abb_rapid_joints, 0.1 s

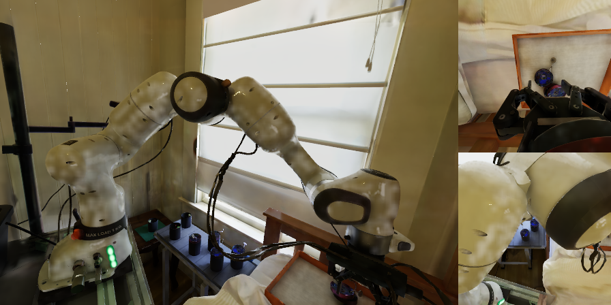R joints -38 45 -9 -88 6 138 -57, 505 -516 101, 3 -6 -100, -17 98 -7, 76. Camera -13 -613 556, 59 78 -22, 81 -58 7
MoveAbsJ [-37.8,45.3,-9.0,-87.8,6.5,137.6,-56.8], vmax, fine, tool0;
g_MoveTo 75.7;

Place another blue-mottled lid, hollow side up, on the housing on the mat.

MoveAbsJ [-39.0,48.3,-7.9,-84.2,6.7,135.2,-59.9], vmax, fine, tool0;
g_MoveTo 75.5;
